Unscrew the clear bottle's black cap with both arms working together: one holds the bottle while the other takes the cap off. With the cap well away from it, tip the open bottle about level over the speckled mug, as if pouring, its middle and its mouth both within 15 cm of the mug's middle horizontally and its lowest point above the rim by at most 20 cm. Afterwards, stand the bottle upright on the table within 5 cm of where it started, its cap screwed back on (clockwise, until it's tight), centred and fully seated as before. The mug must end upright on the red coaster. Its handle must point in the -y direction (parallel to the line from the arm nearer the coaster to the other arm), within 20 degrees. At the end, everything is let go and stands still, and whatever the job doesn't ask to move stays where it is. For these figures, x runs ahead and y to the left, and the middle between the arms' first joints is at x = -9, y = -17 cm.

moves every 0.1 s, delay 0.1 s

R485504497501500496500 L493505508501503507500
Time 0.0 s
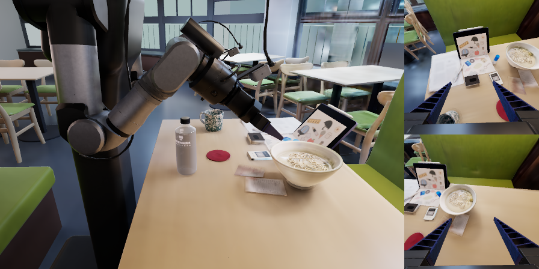C523 R548559402580559514519498402104e441553388 L545558510580559490487501401103e439553520

R470508494502500492500 L485510517502506514500
R452514489503500488500e401483485 L480513529503508520500e523481551
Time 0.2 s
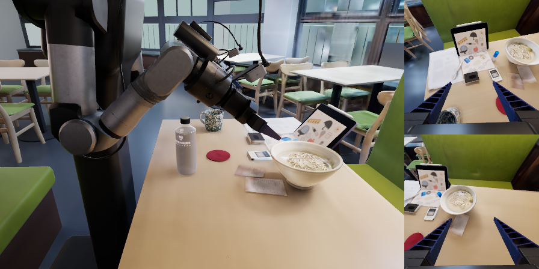C523 R544559401582555515519498402104e433552388 L542560511575565487483500401103e441552524

R442516487504500485500e383460479 L475517533503510525500e524473559
R433522486503499486500 L473520540506507527500
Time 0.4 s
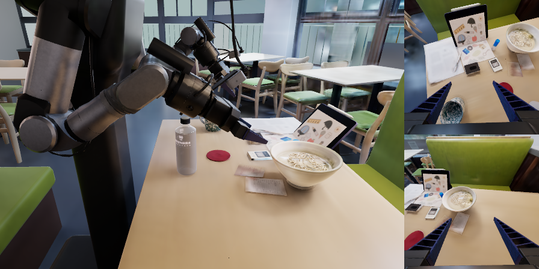C523 R535561399588544517519499402104e414548385 L537564517562577483476498403103e446548534

R432521486504500485500e411424473 L472522538506505527500
R429524487505499485500e441416449 L472525536507501527500e515459548
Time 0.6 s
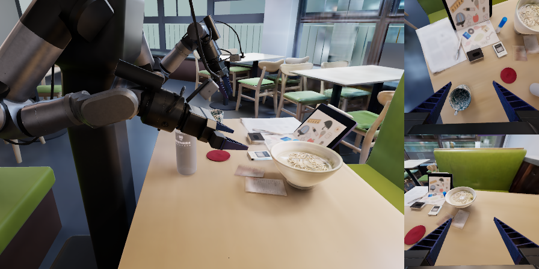C523 R525563397592534519521499402104e395537381 L531568525544588484471497404103e451542544

R423527490505496485500e471421434 L471529537510496528500e515455545
R419530508506486485500e502437425 L475526530510496523500
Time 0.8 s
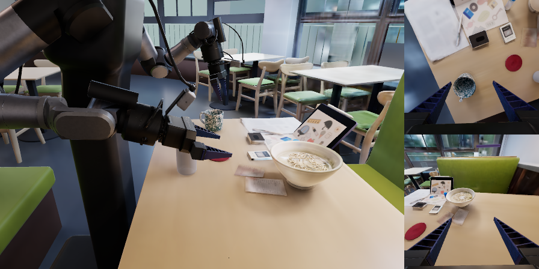C523 R513567395595522521522499402104e385523370 L523575534521597491474497404103e455532554

R415533516506481485500e523460432 L481520524507497518500
R424534531506473489500e538482443 L487513515504498513500e511480510
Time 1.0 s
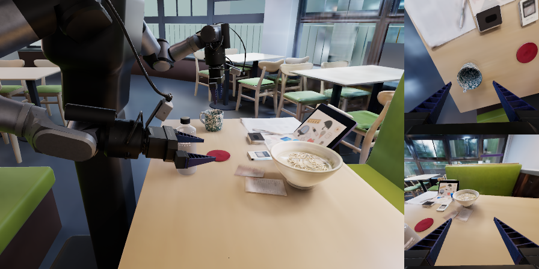C523 R505570397595514527528500404104e386517362 L520579538511599496475499403103e457527557

R437531544504466493500e546500455 L491509512504498509500e508483509
R458527547502466497500e546512471 L496504506502499504500
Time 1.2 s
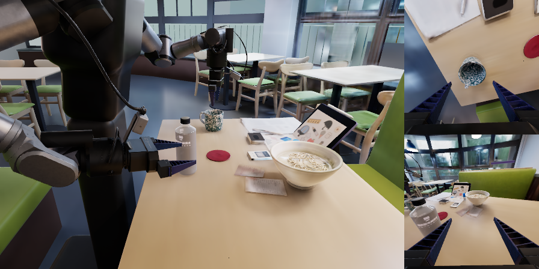C523 R491575404589505546546501411104e393514352 L517581541502600499477499403103e459524559

R475520545502471497500
R483515537501477497500
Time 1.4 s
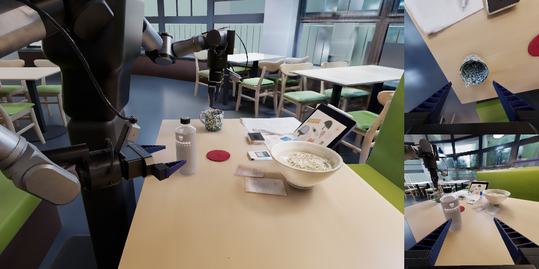C523 R482581417572502570570501428104e404518346 L516582542500600500478500403103e459522560

R486513529500481498500 Le501484510
R490508520501487499500 Le501479513
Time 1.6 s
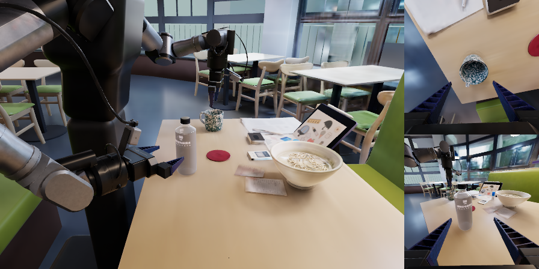C523 R479583423561500579579500439104e410521345 L516582541500600499478499402103e460520561

R494506513501491499500
R497503506500496500500
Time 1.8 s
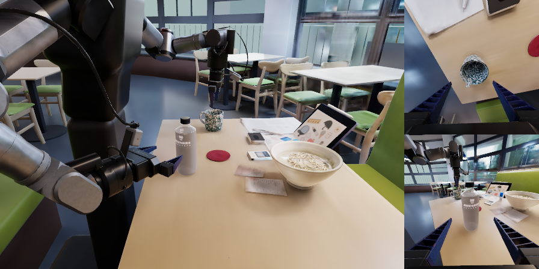C523 R478584426557500582582500443104e413522345 L517582542500600500478500403103e460518562

R500501502
hold
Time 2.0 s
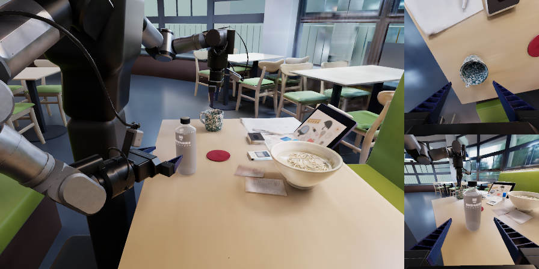C523 R477585427555500583583500445104e414523345 L516582542500600500477500403103e460518562

hold
hold
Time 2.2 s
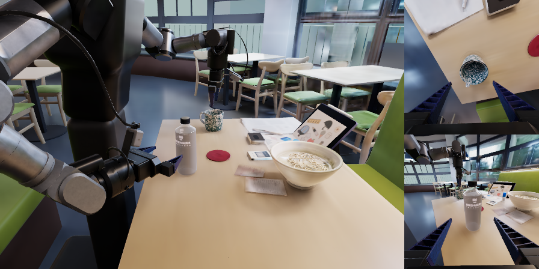C523 R477585427555500583583500445104e414523345 L516582542500600500478500403103e460517563

hold
hold
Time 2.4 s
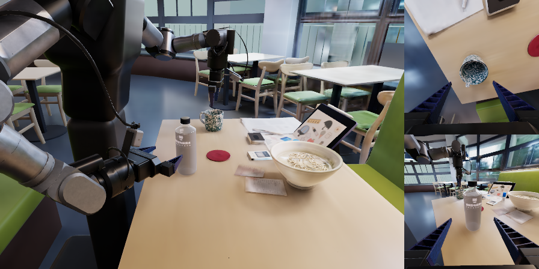C523 R477585427555500583583500445104e414523345 L516582542500600500478500403103e460517563

hold
hold
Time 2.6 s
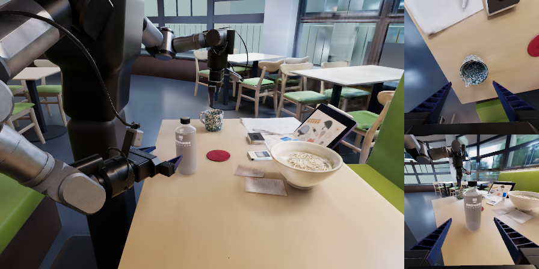C523 R477585427555500583583500445104e414523345 L516582542500600500478500403103e460517563

L499515497500506500500
L497529495500512500500
L494532496500508501500
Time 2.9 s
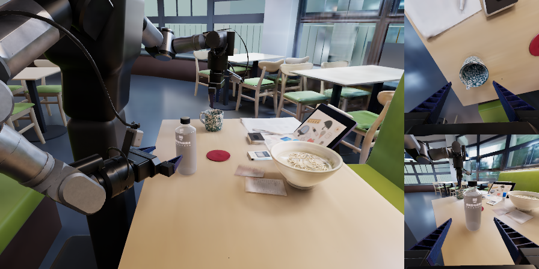C523 R477585427555500583583500445104e414523345 L517585541501600500471500404103e459518563

L496526500e499498502
L498517500e501494504
